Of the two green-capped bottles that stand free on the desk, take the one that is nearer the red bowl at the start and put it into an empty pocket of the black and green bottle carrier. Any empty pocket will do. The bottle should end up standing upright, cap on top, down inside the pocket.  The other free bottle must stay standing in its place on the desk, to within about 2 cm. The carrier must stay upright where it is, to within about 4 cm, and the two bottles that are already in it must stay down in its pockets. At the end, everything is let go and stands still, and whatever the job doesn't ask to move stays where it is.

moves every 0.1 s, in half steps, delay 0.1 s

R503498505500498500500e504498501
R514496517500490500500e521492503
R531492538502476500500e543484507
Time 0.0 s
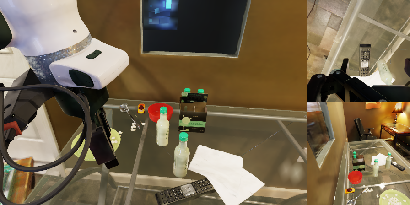C531 R478578324518598509468497595088e354478296

R552488566502462500500e573474512
R573488596503448497500e604466523
R590494623505438497500e631462536
R599502646505430497500e652464547
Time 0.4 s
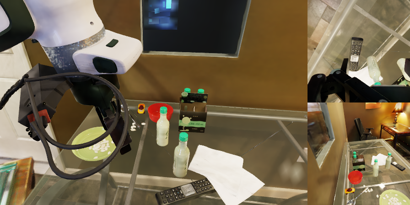C531 R483575332517598513451497587088e361475297

R603514663505424497500e668470560
R604524677507420494500e672482571
R598534689508420492500e671494582
R589542691508422492500e662506588
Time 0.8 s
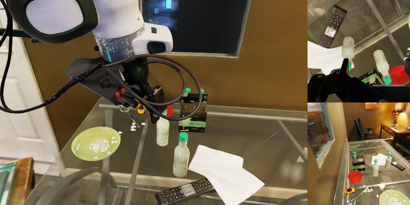C531 R494576355513597522423497563088e380472303

R575548686510426491500e648518591
R564548674510434491500e629524588
R552546654510444491500e608528578
R541538626510454491500e585528565
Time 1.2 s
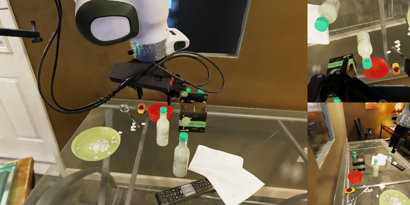C531 R502583381507595529405497532088e398473315

R533524589508468492500e558522546
R526510551507480494500e533514527
R522498524505490495500
R517492511505496495500
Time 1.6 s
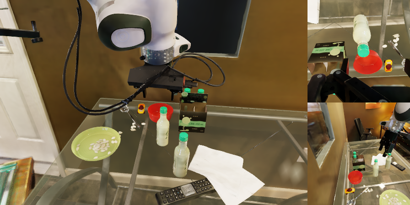C531 R504588394504595532401499516088e407476322

R512490508503498497500
R510492508
R508492508
R506494507
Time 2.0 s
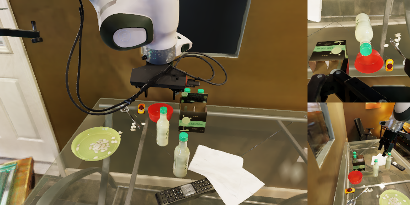C531 R506588394505594533401499516088e408476322

R505498505
R503500503
hold
hold
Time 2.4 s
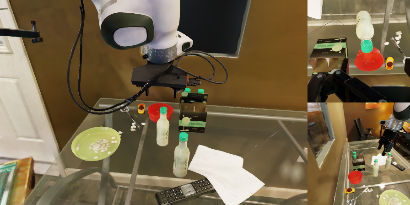C531 R506587395505594534401500515088e408476322

hold
hold
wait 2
R505520505500500500468
R510540510500500500468
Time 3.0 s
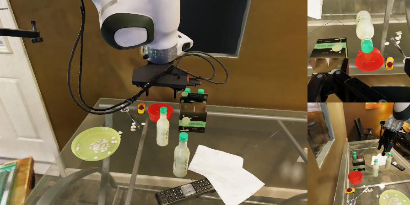C531 R506587395505594534401500515086e409476323

R512558518500500500472
R513568522500500500481
R511552520500498500490
R509546521
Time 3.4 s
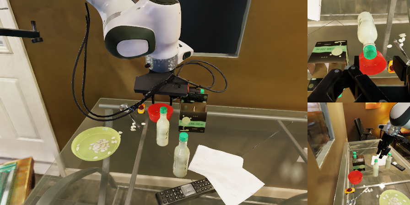C531 R508595397505594534401500515057e412478325

R509538521
R506534519
R504526516
R503522514
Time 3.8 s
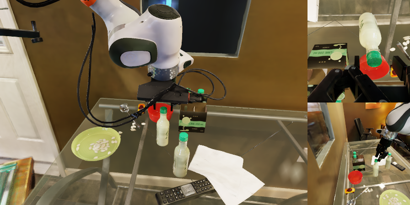C531 R509601399505594533401500515056e416481329

R503518514
R501516514
R501518514
R501514512
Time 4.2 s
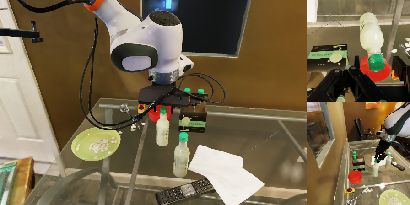C531 R509604400505594533401500514056e418482330

R501514512
R501514512
R498510511
R498506509
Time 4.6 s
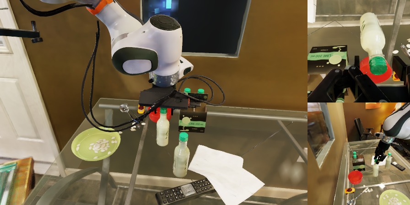C531 R509607401505594533401500514056e419483331

R497502507
R499500506
R499498506
R499498504
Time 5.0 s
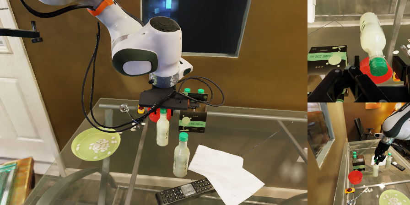C531 R509607401505594533401500514056e420483332

hold
hold
hold
hold
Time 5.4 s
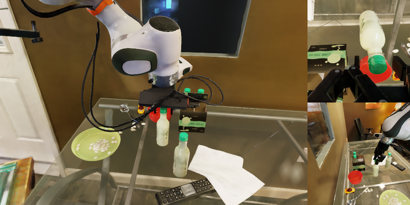C531 R509607402505594534401500514056e420483332

hold
hold
hold
hold
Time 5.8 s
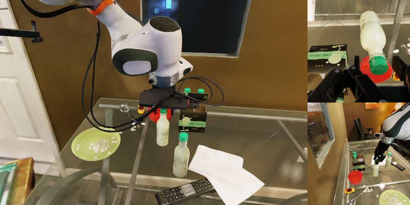C531 R509607402505594534401500514056e420483331

hold
R498500500500500500460
R498500500500500500460
R498500498500500500460
R500500498500500500460
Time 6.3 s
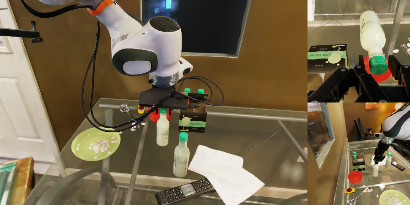C531 R509607402505594534401500514039e420483331

R500500498500500500466
R500500498500500500474
R500500498500500500474
R500500498500500500474
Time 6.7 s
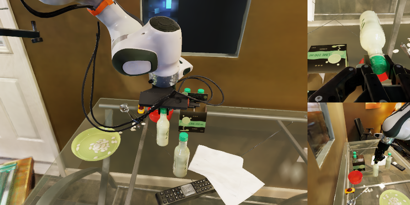C531 R509607402505594534401500514027e420483331

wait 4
R498482498
R498464498
R500430500
R502394502
R512356506
R521334510
R537334520
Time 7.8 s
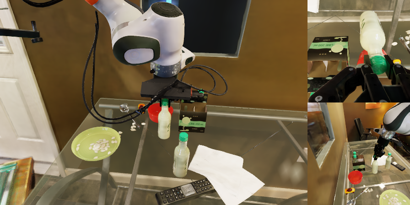C531 R511596403505593535401500513027e417481329

R552344529
R564382539494502501490
R574418545494504501490
R579446550492504502490
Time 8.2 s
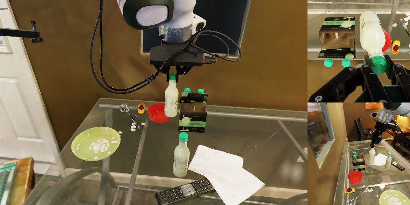C531 R517574408505593537401501512027e415480327

R583480557492504502490
R579500558490504502490
R572510555490504502490
R561512550492504502490
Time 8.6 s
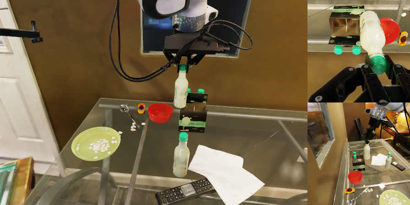C531 R527571415505593537401501511027e422485332

R546504541492504502490
R534502533492506502490
R525500527492506502490
R517500523492506502490
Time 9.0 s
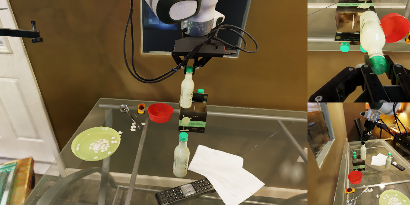C531 R533575420504593537401500511027e428491337

R515500519492504500490
R512500516492504500490
R509502512492504500490
R507502511492506500490
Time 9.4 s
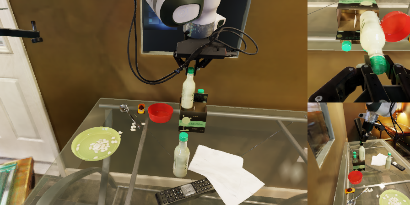C531 R535577423504593537401500511027e431493338

R506502509494506499490
R506496507494506499490
R506492507494506499490
R508488506494506499490
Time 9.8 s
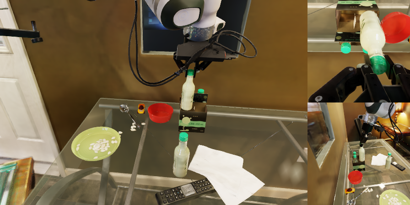C531 R534579423503593536401499511027e431494339

R508486506494506499490
R505486505494506499490
R505486505494506499490
R503488503494504499490
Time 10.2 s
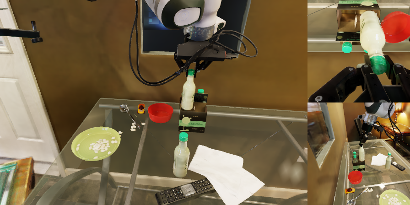C531 R535579424504593536401500511027e432494339

R500492502
hold
hold
R501504496
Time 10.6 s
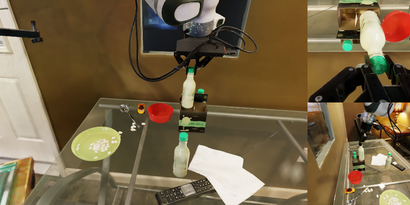C531 R535577425504594534401500513027e432495340

R501502496
hold
hold
hold
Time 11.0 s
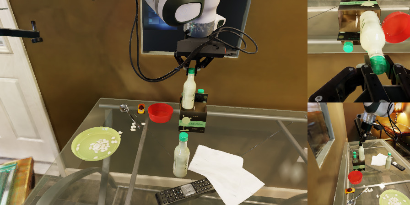C531 R536578424504594533401500513027e432495340

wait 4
R503502514
R504506528
R506512527
R507518521
R507524511
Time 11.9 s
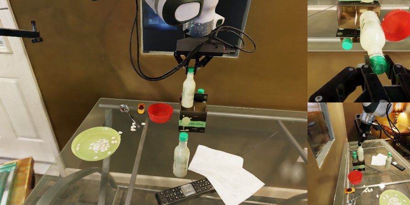C531 R535578427504594533401500512027e432496341

R507526505
R507528505
R510530506
R510532506
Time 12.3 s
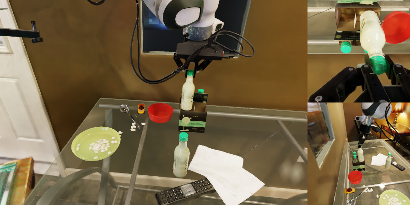C531 R535581427503595532401499512027e433497342

R512534506
R510538506
R507540505
R505544505505500497490
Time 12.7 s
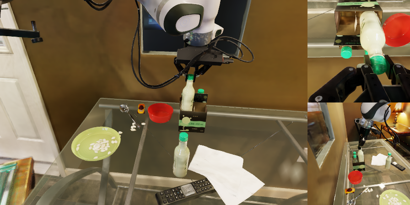C531 R536586427503595532401499513027e434499343

R503548503505500497490
R501558504505500497490
R497564505505498497490
R497550507508498498490
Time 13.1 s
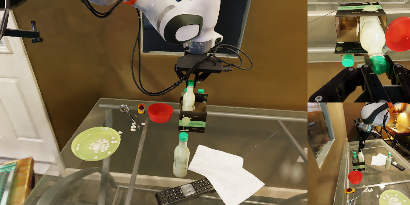C531 R537593426504595531401499514027e436501344

R495546507508498498490
R495540507508498498490
R495536507508498498490
R495532507510498498490
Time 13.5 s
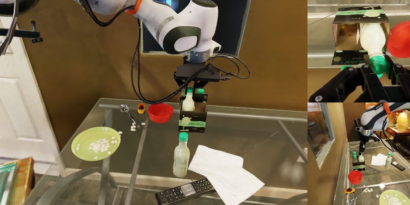C531 R537600426504595530401500514027e437503345

R495528507510498498490
R495526505510498498490
R495524503508498498490
R495522503508498498490
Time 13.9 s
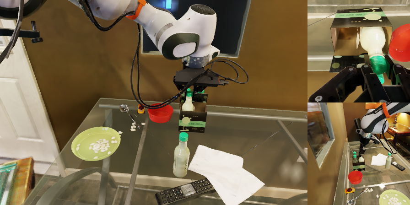C531 R536604426504595530401500514027e437504346

R492518502508498498490
R492516502510498498490
R492512502510498498490
R492508502508498498490
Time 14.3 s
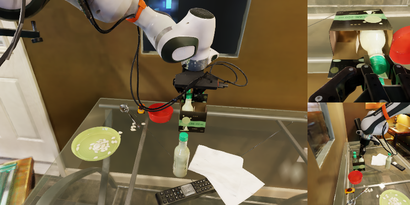C531 R536606426504595530401500514027e438504346

R493504504508498498490
R495502503508498498490
R495502503508498498490
R495502503508498498490
R492502502508498500490
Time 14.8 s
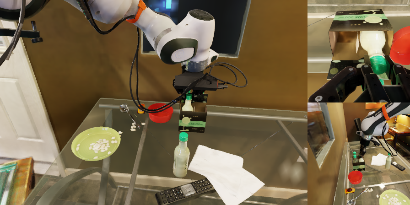C531 R536606426505595531401501514027e438504346

R491502498
R491502496
R491502498
R492502500
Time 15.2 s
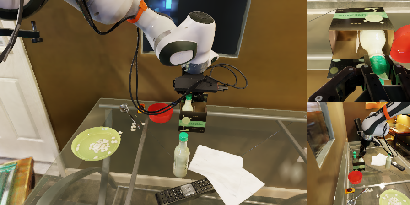C531 R536607426505594534401501513027e438504345

R494502499
R496502499
hold
hold
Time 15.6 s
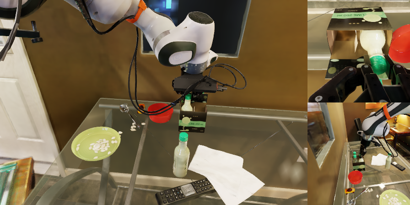C531 R535607426505594535401500513027e438503345

R498502498498500500516
R498502498498500500516
R498502498498500500516
R500500498498500500509
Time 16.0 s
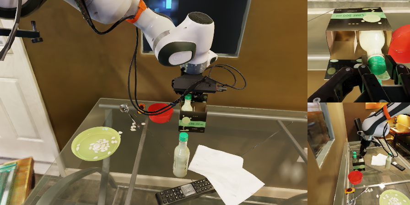C531 R535607426505594535401500513038e438503345

hold
R504496499
R504498499
hold
hold
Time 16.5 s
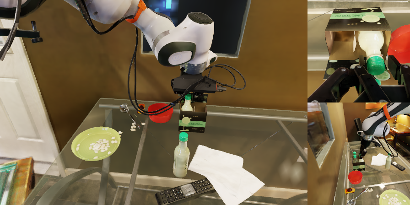C531 R535607426504594534401500513043e438503345

R504500499
R504500499
R504482499498500500540
R503462497500500500540
R501428485500502500540
R498402474500502498533
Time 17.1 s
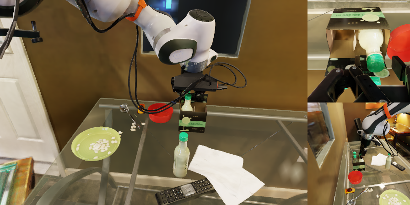C531 R535604426504594534401500512059e437502344

R494390454498502500525
R488390439498502500516
R488428447498502500507
R487468462
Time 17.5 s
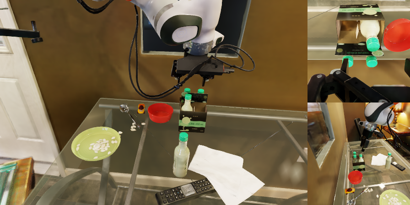C531 R536588421504593535401500512088e433496340

R488498476
R491516488
R494516491
R496512493
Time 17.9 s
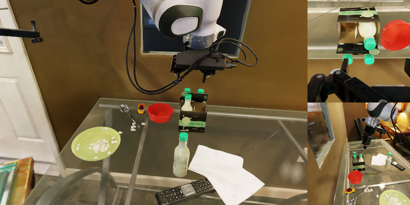C531 R534584418504594535401499513088e431493338

R499506496
hold
R502498502
R502496502
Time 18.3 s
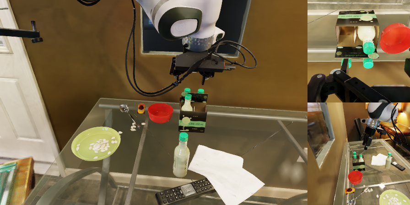C531 R534586417504594534401499512088e431493338

hold
hold
hold
hold
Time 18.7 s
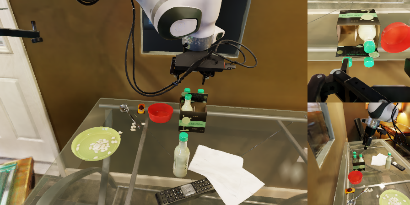C531 R534585417504594534401500513088e431493338

hold
hold
hold
hold
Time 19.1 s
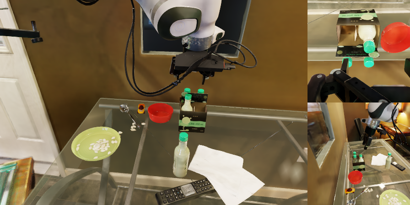C531 R534585417504594534401500513088e431493338

hold
hold
hold
hold
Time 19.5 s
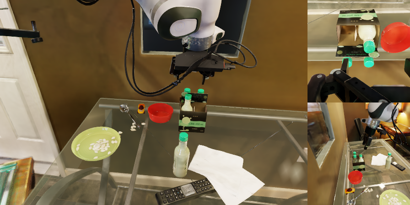C531 R534585417504594534401500513088e431493338

hold
hold
hold
hold
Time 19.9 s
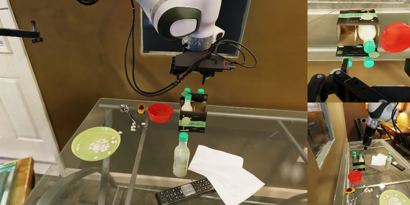C531 R534585417504594534401500513088e431493338

done
